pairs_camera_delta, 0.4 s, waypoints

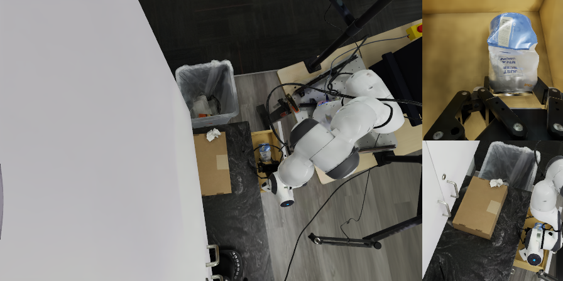R 335 116 1292, -11 -56 82, 99 -12 4, 65. Camera 1367, 0 -8 -100

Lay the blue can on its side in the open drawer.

position x=-5 y=-4 z=+3 rotation rx=+0.0 ry=-2.3 rz=-0.4 grip=-1
